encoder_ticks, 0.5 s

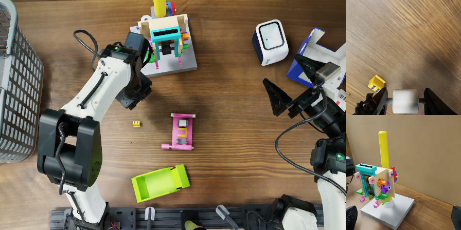R joints -18 54 31 23 -55 0, 317 -210 312, 81 59 -1, 59 -81 0, 94. L joints -17 112 83 -61 -1 -62, 345 148 77, 0 0 -100, 69 -72 0, 35. Camera 44 41 903, 29 0 -96, -2 -100 0
1838,2663,2399,2311,1423,2051,94,1857,3322,2988,1351,2042,1347,35

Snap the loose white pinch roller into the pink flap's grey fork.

1838,2663,2399,2311,1423,2051,95,1738,3195,2898,1341,2043,1426,0
